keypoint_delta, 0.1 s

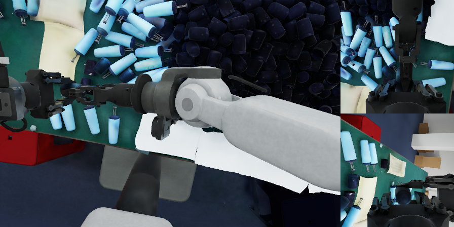R -218 495 -5, -91 40 5, -40 -91 -8, 54. L -226 503 -3, 18 98 8, 0 8 -100, 35. Camera 721, 1 99 -12, 100 -1 0

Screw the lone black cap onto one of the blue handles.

R489504500485466496516539504 L501500500500497534500502464
